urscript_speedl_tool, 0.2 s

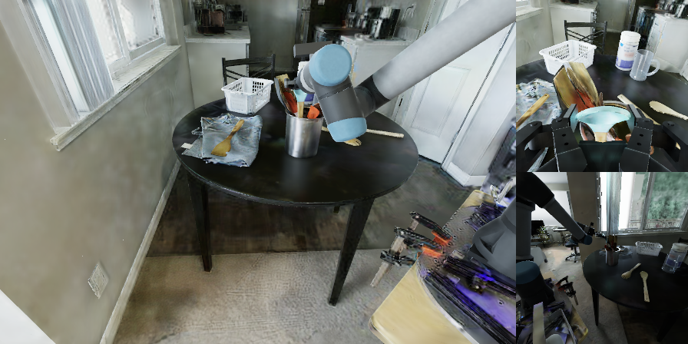R 142 214 783, -1 39 92, 99 -10 5, 55. Camera 486, 1 57 82, 100 -2 0

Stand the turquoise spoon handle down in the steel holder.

speedl(in_tool([0.000, 0.000, 0.000, 0.00, 0.00, 0.00]), a=5)
rq_move(23)
